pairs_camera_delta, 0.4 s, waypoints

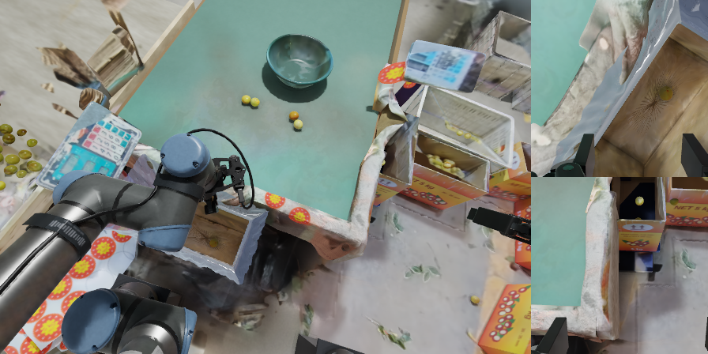R 412 80 459, 5 -9 99, 94 33 -2, 87. L -149 47 718, -4 27 96, 21 94 -26, 58. Camera 1240, 9 -39 -91

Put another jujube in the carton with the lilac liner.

R: grip=+1 | L: position x=+63 y=-131 z=+16 rotation rx=-1.0 ry=-6.4 rz=-19.0 grip=-1
